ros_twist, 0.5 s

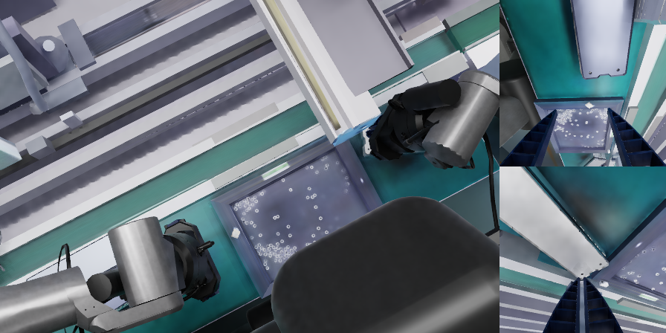R 261 -263 54, 23 14 -96, -50 87 1, 4. L 201 101 95, 0 -21 -98, 100 0 0, 68. Camera 146 45 1145, 14 -8 -99, -47 -88 0

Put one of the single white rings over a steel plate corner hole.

right_twist: {linear: {x: 0.000, y: 0.004, z: -0.025}, angular: {x: 0.00, y: 0.00, z: 0.00}}
right_gripper: {position: 0.001}
left_twist: {linear: {x: -0.001, y: 0.000, z: 0.000}, angular: {x: 0.00, y: 0.00, z: 0.00}}
left_gripper: {position: 0.068}
